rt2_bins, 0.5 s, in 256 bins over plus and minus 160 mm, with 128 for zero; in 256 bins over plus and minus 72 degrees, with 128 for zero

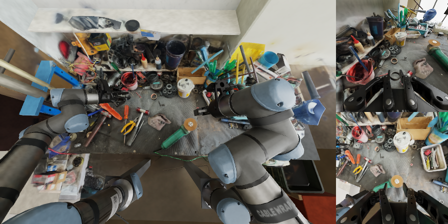R 441 -172 271, 13 27 -95, 22 -95 -24, 51. L 572 242 172, 35 -65 -67, -88 -47 0, 32. Camera 290 -16 786, 28 1 -96, 2 -100 0

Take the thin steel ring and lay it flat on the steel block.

0 95 73 145 116 116 120 12 160 170 85 124 125 136 254
